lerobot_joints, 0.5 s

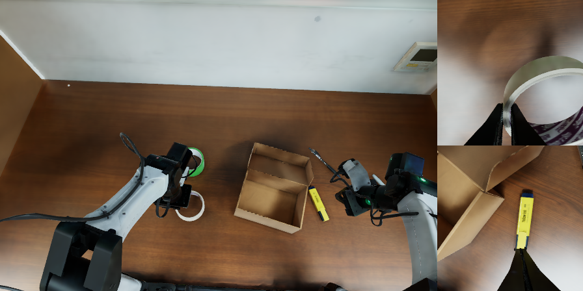R joints -23 85 61 -60 -21 -45, 277 -302 136, 25 28 -93, 42 -89 -15, 1. L joints -17 95 59 -58 0 -12, 255 170 68, -6 2 -100, -8 -100 -1, 8. Camera 69 33 848, 45 2 -89, 5 -100 0
{"right_j1.pos": -23.2, "right_j2.pos": 84.6, "right_j3.pos": 61.5, "right_j4.pos": -59.8, "right_j5.pos": -20.6, "right_j6.pos": -45.5, "right_grip.pos": 1, "left_j1.pos": -16.8, "left_j2.pos": 95.3, "left_j3.pos": 59.3, "left_j4.pos": -57.5, "left_j5.pos": -0.3, "left_j6.pos": -11.7, "left_grip.pos": 9}

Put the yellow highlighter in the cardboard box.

{"right_j1.pos": -22.6, "right_j2.pos": 83.0, "right_j3.pos": 55.0, "right_j4.pos": -52.3, "right_j5.pos": -20.2, "right_j6.pos": -42.9, "right_grip.pos": 43, "left_j1.pos": -15.7, "left_j2.pos": 97.2, "left_j3.pos": 65.4, "left_j4.pos": -61.4, "left_j5.pos": -0.4, "left_j6.pos": -10.7, "left_grip.pos": 4}
